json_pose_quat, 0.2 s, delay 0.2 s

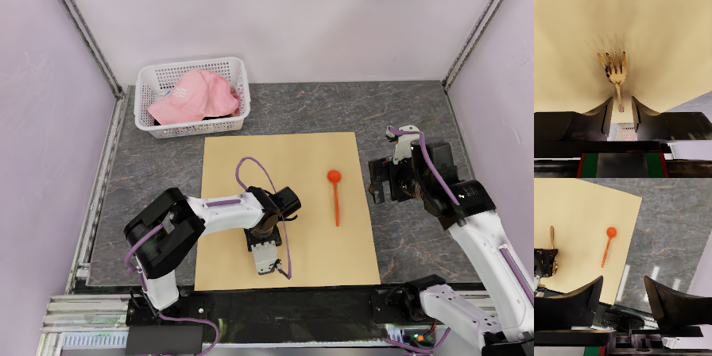R 251 -234 211, 67 19 -72, 28 -96 1, 81. L 230 80 15, 11 6 -99, -23 97 4, 36. Camera -140 38 963, 48 2 -88, -1 -100 -2
{"right": {"position": [0.251, -0.234, 0.211], "rotation": [0.050, -0.918, -0.131, -0.372], "gripper": 0.081}, "left": {"position": [0.230, 0.080, 0.015], "rotation": [0.060, -0.116, 0.991, 0.025], "gripper": 0.036}}

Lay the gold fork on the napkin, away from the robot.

{"right": {"gripper": 0.082}, "left": {"position": [0.232, 0.077, 0.014], "rotation": [0.067, -0.121, 0.990, 0.014], "gripper": 0.034}}
